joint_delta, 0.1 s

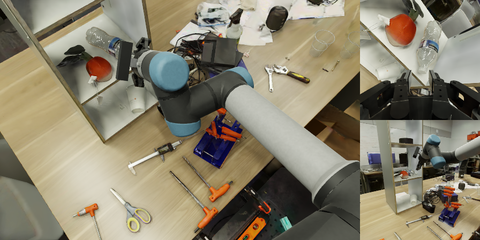R joints -192 -81 102 -161 -87 -59, 703 1 424, 75 -11 -65, 46 -63 63, 30. Camera 214 228 1048, 36 -28 -89, -64 -76 -2

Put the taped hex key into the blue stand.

R500490497512506489500
